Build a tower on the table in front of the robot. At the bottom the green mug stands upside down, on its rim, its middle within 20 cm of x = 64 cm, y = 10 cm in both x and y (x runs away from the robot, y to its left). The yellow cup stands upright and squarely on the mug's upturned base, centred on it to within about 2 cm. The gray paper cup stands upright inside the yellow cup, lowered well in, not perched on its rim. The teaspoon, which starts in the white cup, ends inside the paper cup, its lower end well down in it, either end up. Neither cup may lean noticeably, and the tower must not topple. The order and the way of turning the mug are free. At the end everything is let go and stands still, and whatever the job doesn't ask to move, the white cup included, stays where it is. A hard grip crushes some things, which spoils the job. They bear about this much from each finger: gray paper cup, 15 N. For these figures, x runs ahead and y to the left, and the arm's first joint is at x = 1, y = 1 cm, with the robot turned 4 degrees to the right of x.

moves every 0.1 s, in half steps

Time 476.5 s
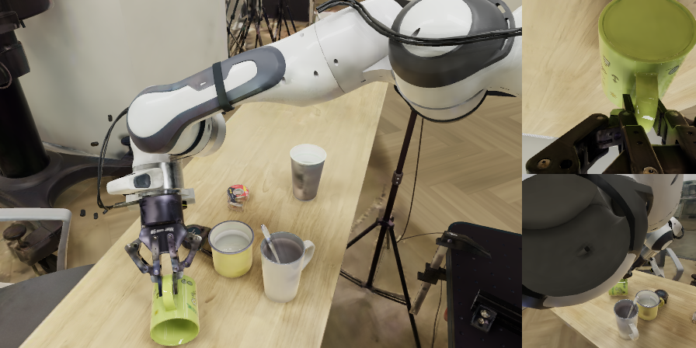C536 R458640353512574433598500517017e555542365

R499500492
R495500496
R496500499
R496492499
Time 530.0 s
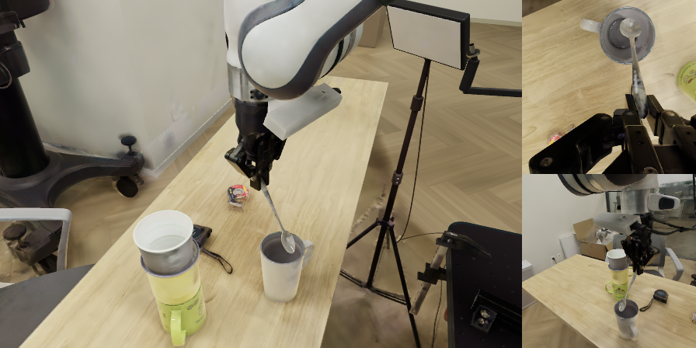C536 R498602382501600500433500426012e585477326

R508496496
R508502499
R504504501
R502504501
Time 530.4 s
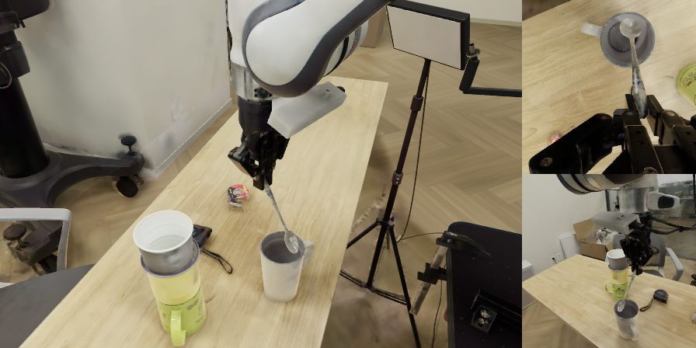C536 R500601382501600499433500426012e586477325

hold
R496502502
R496500502
R496500502
R497500503
R497500503
R497500503
R497500503
R496500502
R496500502
R497502503
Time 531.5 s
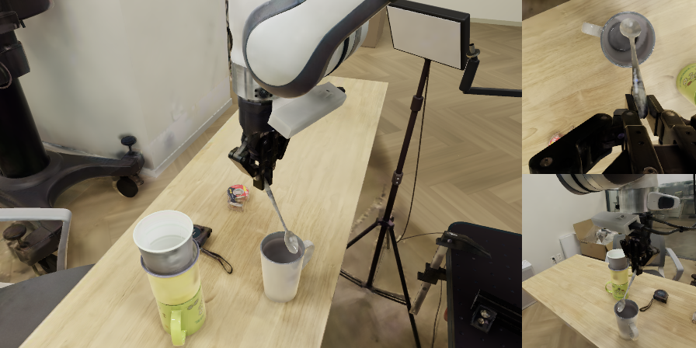C536 R499601382501600499433500426012e586477325

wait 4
R499494502
R497484500
R490458497502496504490
R481430492505494507490
R461396479508488512490
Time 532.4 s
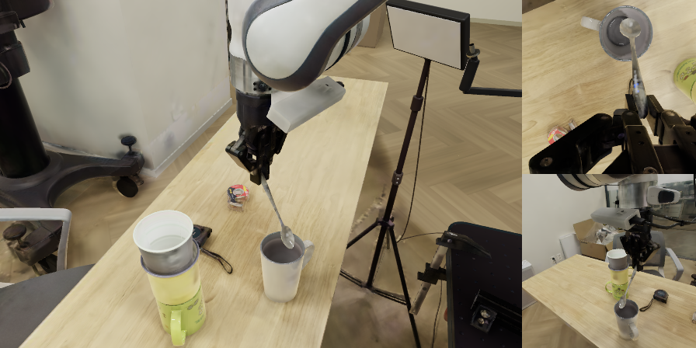C536 R497597382498600501434500425012e587476323

R445374466511482514490
R423364448513476516490
R408366436515472517490
R394378427513470518490
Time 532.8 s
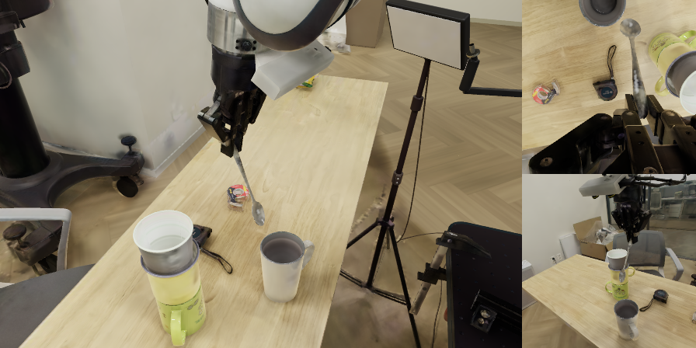C536 R485578376486599508443499418012e592473317

R385390425513470518490
R379412430513472518490
R375426435512472520490
R388460448510476516490
